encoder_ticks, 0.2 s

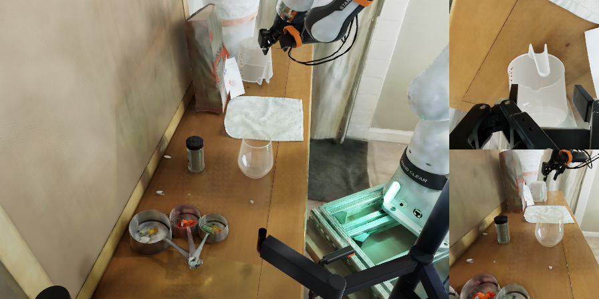R joints 3 -6 8 -147 -38 166 51, 533 117 153, 49 -5 -87, 9 100 -1, 62. Camera -415 715 680, 70 -32 -64, -41 -91 0
2085,1975,2138,377,1620,3936,2634,62

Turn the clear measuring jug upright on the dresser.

2045,1987,2168,379,1462,3972,2785,62
